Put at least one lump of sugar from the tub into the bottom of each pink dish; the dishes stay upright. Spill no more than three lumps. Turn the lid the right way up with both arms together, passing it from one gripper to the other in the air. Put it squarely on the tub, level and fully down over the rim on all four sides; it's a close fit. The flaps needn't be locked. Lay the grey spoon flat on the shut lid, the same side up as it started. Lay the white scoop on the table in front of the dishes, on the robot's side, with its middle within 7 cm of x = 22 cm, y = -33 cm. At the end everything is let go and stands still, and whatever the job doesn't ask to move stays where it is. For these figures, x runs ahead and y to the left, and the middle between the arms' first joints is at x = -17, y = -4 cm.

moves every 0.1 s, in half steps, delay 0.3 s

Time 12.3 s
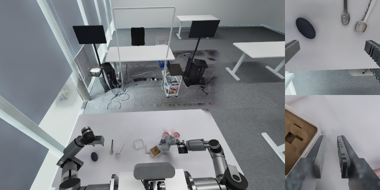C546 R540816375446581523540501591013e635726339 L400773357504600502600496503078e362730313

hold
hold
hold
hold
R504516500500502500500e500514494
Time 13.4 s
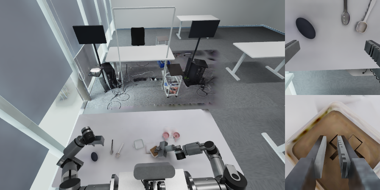C546 R531822361441579515525500597013e630731338 L400773357504600502600496503078e362730313

hold
R502508500500496502500e502504498
R508520498500494508500e508512492
R510522499499496510500e511514491
R506512498e506508494
R502504500
hold
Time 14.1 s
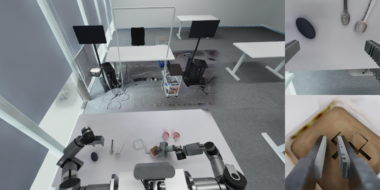C546 R531825361437577513522501598013e630732337 L400773357504600502600496503078e362730313

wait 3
Re498500500
R500504498e498502500
R500504498e498502498
Re500502500
hold
hold
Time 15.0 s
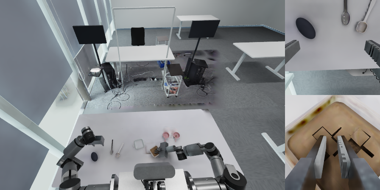C546 R531826361436576513521501598013e631733336 L400773357504600502600496503078e362730313

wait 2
R500502500500500500488
R500502500500500500488
R500500500500498500491
R502500500500500500491
R502502500500500500491
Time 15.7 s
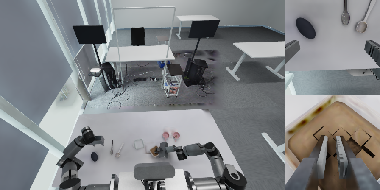C546 R531826361436575513521501598010e631733336 L400773357504600502600496503078e362730313

R500492498
R500482500
R502460500
R500440502
R502434504
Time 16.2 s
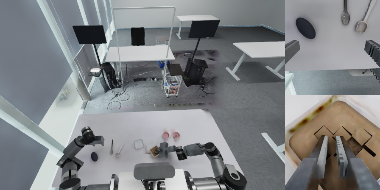C546 R531826361436576513521502598010e631733336 L400773357504600502600496503078e362730313

R502434504
R502462504
R500490502
hold
hold
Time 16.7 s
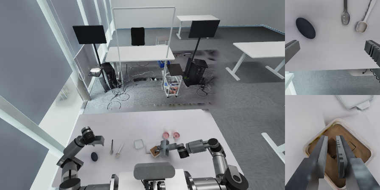C546 R531811361436576512520501598009e635724340 L400773357504600502600496503078e362730313

hold
R507504516500506498492e500500500
R527518557498522494492e498502500
R553532605499540490492e496508498
R577540638499552490492e494512496
R598538649499560490492e494512496
R613532644499562490492e492512496
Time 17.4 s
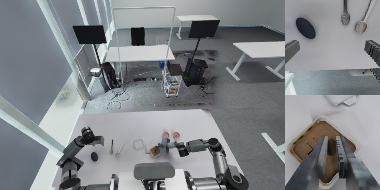C546 R536813370440578520532501595009e635723340 L400773357504600502600496503078e362730313

R610524624498558494492e492512496
R593516591498548498492e494510496
R559508553500528498492e496506498
R521502519500510498492e498502500
hold
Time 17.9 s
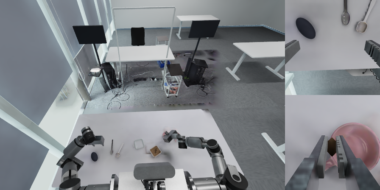C546 R563821406464582544576498564009e633726339 L400773357504600502600496503078e362730313

hold
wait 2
R498520498498506500492e486512497
R492554494494516500492e458532492
R489560489492516500492e452534492
R490530491496506502492e476516495
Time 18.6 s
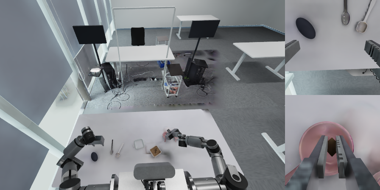C546 R568823411470583547582498556009e632727339 L400773357504600502600496503078e362730313

R496506498
hold
hold
hold
R502500500500500498514
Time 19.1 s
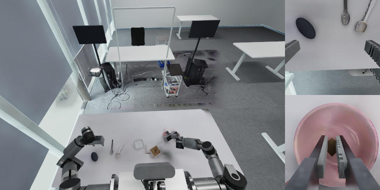C546 R566831409473584546587500550009e626732338 L400773357504600502600496503078e362730313

R502500500500500500514
R500500500500500500505
hold
hold
hold
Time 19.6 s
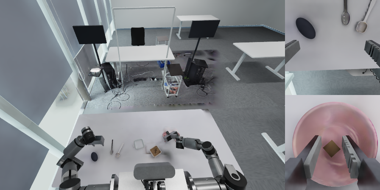C546 R567831409473584547587500550023e626731338 L400773357504600502600496503078e362730313

R500450500
R500402500
R506382506
R504384504e548462504
R504434504e526490495
R502486500
hold
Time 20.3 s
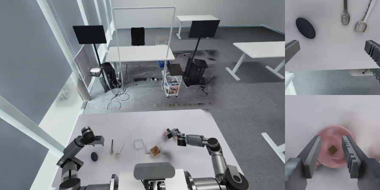C546 R566812409473584547586500551023e634723341 L400773357504600502600496503078e362730313

hold
hold
L500500500500500500460
L500500500500500500460
L500500500500500500464e486480499
L500500500500500500480e486482499
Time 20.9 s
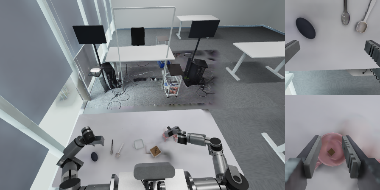C546 R567806410473584547586500550023e637721340 L400773357504600502600496503068e362730313

L498498500500500500493
hold
hold
hold
L508508504500498500500e504502502
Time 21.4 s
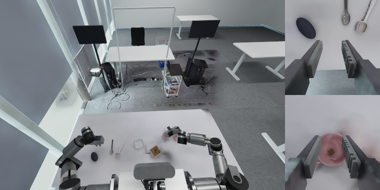C546 R567806410473584547586500550023e637721340 L400773357503600502600496503023e361728313

L527530517500492498500e520516509
L552558535500484494500e539532514
L578584544500480494500e561546519
L598604547500478494500e581556520
L616618544502478496500e595560517
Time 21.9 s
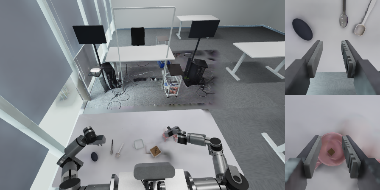C546 R567806410473584547586500550023e637721340 L404778360505600502600495508023e365731314

L630624539506480500500e610558512
L643620531510484501500e618554504
L649608522514490501500e620546496
L652590512518496501500e619536490
L648570506518502499500e613526486
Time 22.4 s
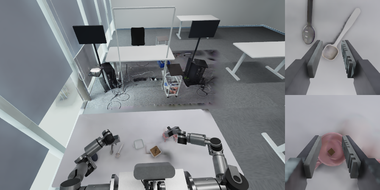C546 R567806410473584547586500550023e637721340 L433807372506600507596492528023e388744318

L638548501518504499500e603516483
L620530498518506497500e585508484
L592516497514506497500e561504487
L554508499508504498500e536500492
L522500499e514500497
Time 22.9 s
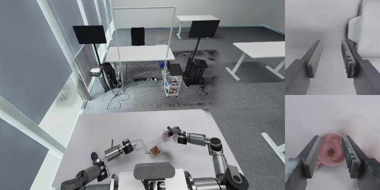C546 R567806410473584547586500550023e637721340 L471827375506597523595487528023e417752316

hold
hold
hold
hold
hold
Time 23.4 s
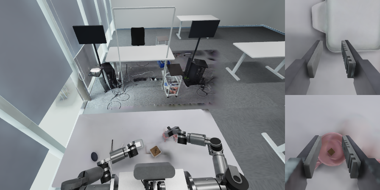C546 R567806410473584547586500550023e637721340 L481828374508596528596485525023e424753314

hold
hold
L496514504502498502500e502502498
L490536507508498504500e504506492
L490538507510498505500e505508490
L494520502e502504494
L500504500
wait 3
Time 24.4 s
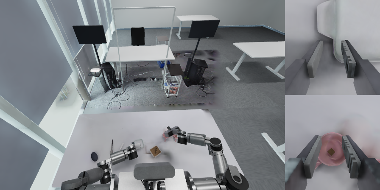C546 R567806410473584547586500550023e637721340 L479834376505594533596486526023e425754313

L500500500500500500477
L500500500500500500477
hold
hold
hold
hold
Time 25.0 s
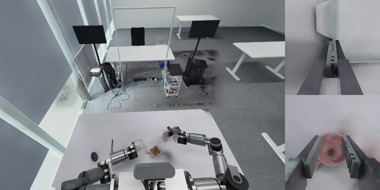C546 R567806410473584547586500550023e637721340 L479834376505594533596486526001e425754313

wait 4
L500452500
L500402500
L498436502
L498486500e509506490
Le511508489
hold
hold
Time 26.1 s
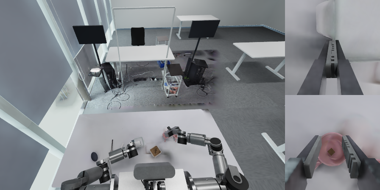C546 R567806410473584547586500550023e637721340 L479822376505594533596486526001e423753314

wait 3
L516498497498498492500e500502496
L561490489498492470500e497514484
L607470484497486442500e494528466
L629440485496478422500e491538449
L622408494497470412500e491540441
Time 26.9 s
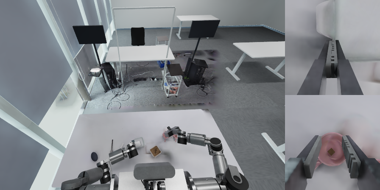C546 R567806410473584547586500550023e637721340 L482821375510594532594481527001e424755312

L596382509496468414500e491538439
L559376519498468422500e493532444
L527394523499472438500e495524452
L505434516500484464500e498514470
L500474506499494486500e499506488
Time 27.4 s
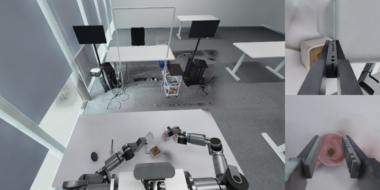C546 R567806410473584547586500550023e637721340 L510801374559571538555429545001e422763300

hold
hold
hold
hold
R488490497498504504500e498500500
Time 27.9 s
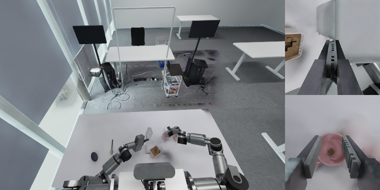C546 R567806410473584547586500550023e636721341 L514786377572551547525418551001e421766294

R458464490493512512500e490498503
R421430474485518521500e478494509
R392404452476522529500e469490510
R381388432470522532500e463490512
R382380414466516532500e461490510
R397380403464512528500e461492510
R419392402469506522500e466494508
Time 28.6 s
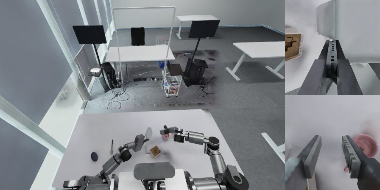C546 R549790402465585539591522534023e632720342 L514786377572551547525418551001e421766294

R442416417475502515500e474496505
R469450448485500509500e482498503
R489480479494498504500e494500502
R498496496
hold
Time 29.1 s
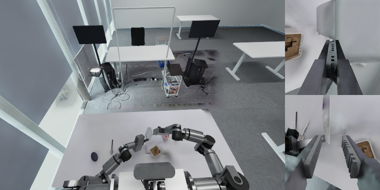C546 R527764379449584520586548517023e623719344 L514786377572551547525418551001e421766294

hold
hold
R484530507e484514495
R455588516e457540488
R451602509502500498500e453544484
R476552501e474522491
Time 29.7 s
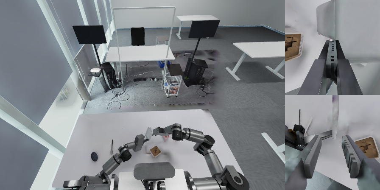C546 R526763378449584518586549517023e622719344 L514786377572551547525418551001e421766294

R494510500
hold
hold
hold
R500500500500500500477
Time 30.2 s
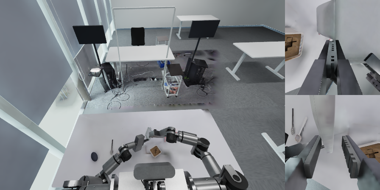C546 R520778380450584518586548517023e616725342 L514786377572551547525418551001e421766294

R500500500500500500477
R500500500500500500493
R500500500500500500494
R500500500500500500494
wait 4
L500500500502500500526
L500500500502500500526
L500500500500500500511e485498511
Le485496513
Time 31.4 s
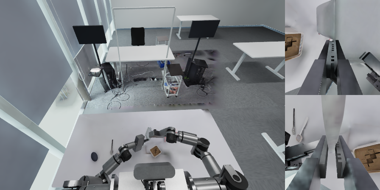C546 R519777379449584518586548517008e616725342 L514786377573550547524418551008e421766294

hold
hold
hold
L485492489e484504497
L458474470e465512482
